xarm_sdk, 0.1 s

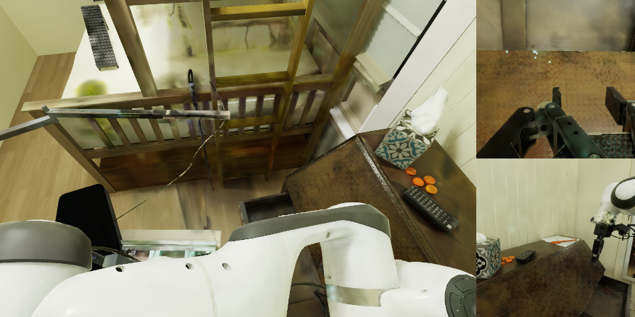R 422 100 303, 2 23 -97, -28 94 22, 50. Camera 154 9 950, 0 56 -83, 100 0 0
arm.set_servo_cartesian([422.3, 99.9, 302.9, 167.4, 4.9, -164.6])
arm.set_gripper_position(486)

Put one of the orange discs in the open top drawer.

arm.set_servo_cartesian([507.2, 166.1, 317.0, 168.6, 10.9, -157.0])
arm.set_gripper_position(491)
